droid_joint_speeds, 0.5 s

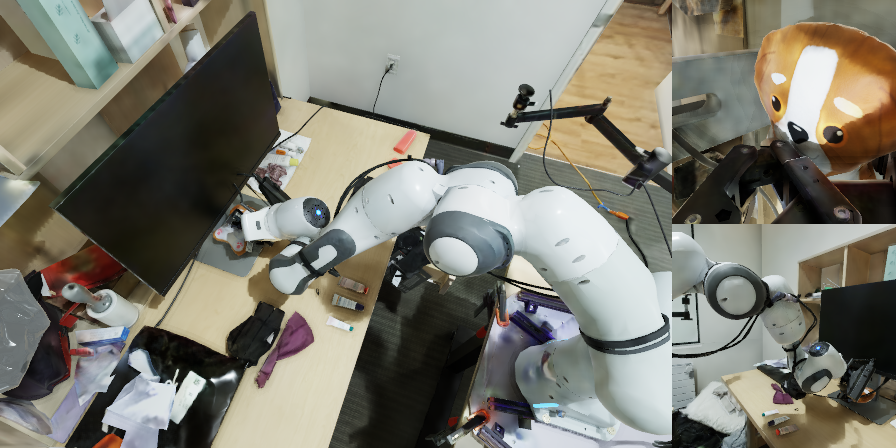R joints -12 62 16 -87 4 195 -110, 838 14 40, 72 10 -69, -69 -7 -73, 54. Camera 365 322 921, 24 -45 -86, -88 -47 0

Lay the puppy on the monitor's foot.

[0.01, -0.01, -0.02, 0.00, -0.01, -0.01, 0.02, 0.83]
